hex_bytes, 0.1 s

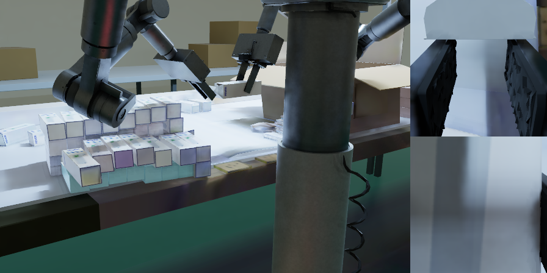R 119 173 1324, -34 91 -24, -58 0 81, 43. L 9 183 1245, 58 70 41, 57 0 -82, 23. Camera 370, 0 24 97, 100 0 0

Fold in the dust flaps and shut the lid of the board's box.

8008008008008008009248538087FA800800800C1D
